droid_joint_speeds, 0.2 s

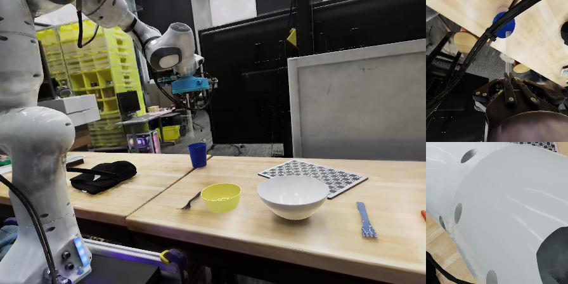R joints -8 4 -2 -119 43 146 -70, 671 -59 275, 53 30 -79, -48 88 2, 9. Camera -374 -594 371, 89 38 -23, 36 -92 -13

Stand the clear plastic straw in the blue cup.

[0.00, -0.01, 0.00, -0.01, 0.00, 0.00, 0.00, 1.00]
